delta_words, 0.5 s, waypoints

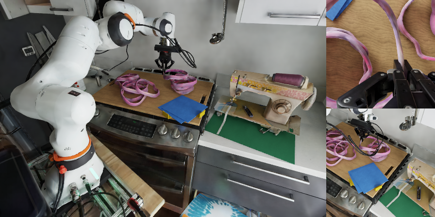R -3 464 1047, -9 98 -20, -99 -7 14, 8. Camera 646, -1 59 81, 100 2 0

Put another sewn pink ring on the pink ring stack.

R right 37 up 10 near 18 tipaway 2 ccw 32 tipleft 2 close 8
